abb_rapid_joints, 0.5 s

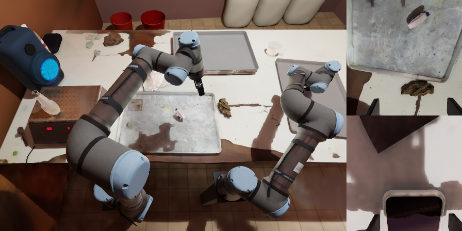R joints -129 -152 -46 -59 96 155, 633 -960 17, 25 -6 -97, 24 97 0, 88. L joints -120 -99 -82 -80 78 233, 428 -151 344, 3 -25 -97, 99 11 0, 87. Camera -132 17 1069, 49 -3 -87, -6 -100 0
T_ROB_R: MoveAbsJ [-129.3,-151.7,-46.2,-58.7,96.4,155.1], vmax, fine, tool0;
T_ROB_R: g_MoveTo 87.6;
T_ROB_L: MoveAbsJ [-119.5,-98.8,-82.0,-80.3,78.0,233.0], vmax, fine, tool0;
T_ROB_L: g_MoveTo 87.1;

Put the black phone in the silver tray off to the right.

T_ROB_R: MoveAbsJ [-129.4,-149.8,-44.5,-62.1,96.5,155.1], vmax, fine, tool0;
T_ROB_L: g_MoveTo 87.6;
